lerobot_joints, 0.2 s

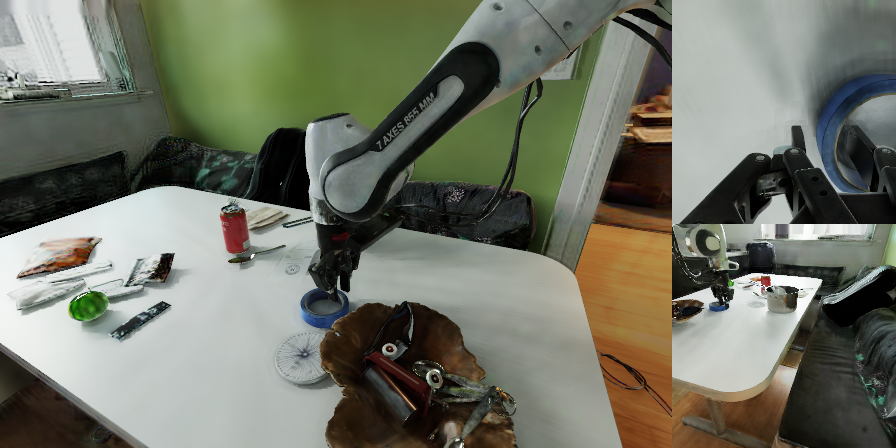R joints 16 51 4 -84 -5 136 10, 666 229 25, -3 -1 -100, -19 98 -1, 38. Camera 242 568 439, 71 -56 -43, -63 -77 -3
{"j1.pos": 15.7, "j2.pos": 50.9, "j3.pos": 4.0, "j4.pos": -84.5, "j5.pos": -5.0, "j6.pos": 135.8, "j7.pos": 10.5, "grip.pos": 43}

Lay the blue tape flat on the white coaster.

{"j1.pos": 15.8, "j2.pos": 51.8, "j3.pos": 3.7, "j4.pos": -85.0, "j5.pos": -5.1, "j6.pos": 139.0, "j7.pos": 10.6, "grip.pos": 43}
